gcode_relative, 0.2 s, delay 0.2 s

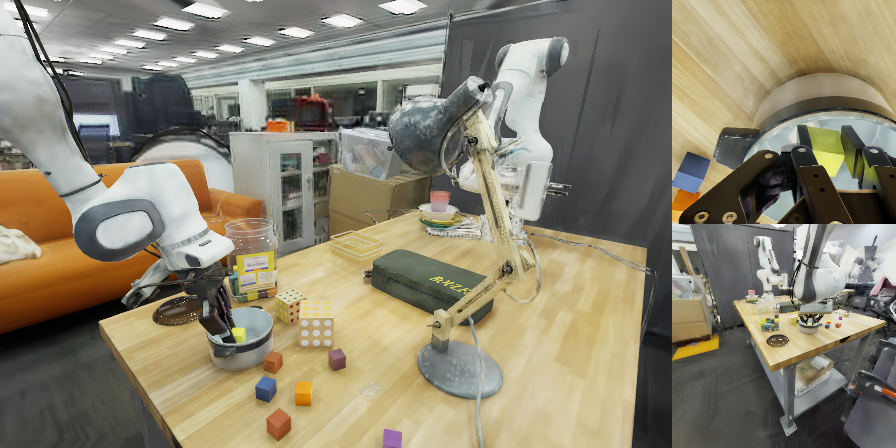R 528 -29 42, 17 -22 -96, 77 64 -1, 27. Camera 143 -477 440, 84 46 -29, 49 -87 1

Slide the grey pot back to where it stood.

G91 G1 X-0.9 Y0.2 Z-0.1 A0.1 B0.2 C0.0 S0.0
